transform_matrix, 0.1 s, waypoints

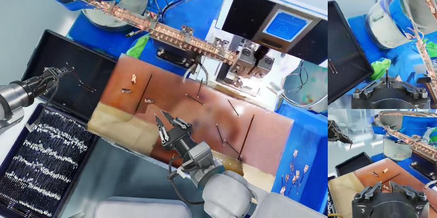R 520 -68 109, 70 53 -49, 61 -79 1, 18. L 653 213 92, 69 -34 -64, 35 -62 70, 3. Camera 348 -90 771, 27 1 -96, 5 -100 0
right matrix: 0.385 0.607 0.695 0.520 0.304 -0.795 0.526 -0.068 0.872 0.009 -0.490 0.109; gripper: 0.018
left matrix: 0.634 0.350 0.690 0.653 0.708 -0.621 -0.336 0.213 0.311 0.702 -0.641 0.092; gripper: 0.003

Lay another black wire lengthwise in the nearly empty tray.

right matrix: 0.378 0.596 0.708 0.507 0.286 -0.803 0.524 -0.096 0.880 0.004 -0.474 0.106
left matrix: 0.601 0.434 0.671 0.666 0.747 -0.603 -0.279 0.247 0.284 0.669 -0.687 0.078; gripper: 0.000
